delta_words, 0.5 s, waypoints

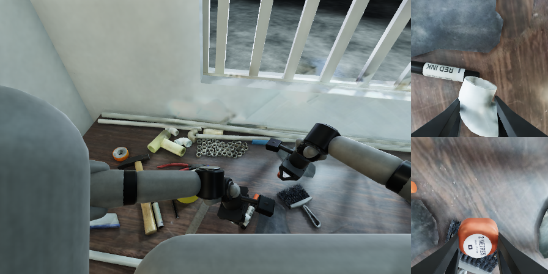R 279 605 404, -14 99 10, 64 1 77, 36. L 103 610 253, 32 94 -13, -34 -1 -94, 32. Base. Camera 686, 0 72 70, 100 0 0

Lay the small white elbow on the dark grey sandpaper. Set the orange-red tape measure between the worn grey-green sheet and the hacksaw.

R right 177 up 3 near 52 cw 14 close 36 L right 74 down 5 cw 33 tipright 1 close 32 B500500500
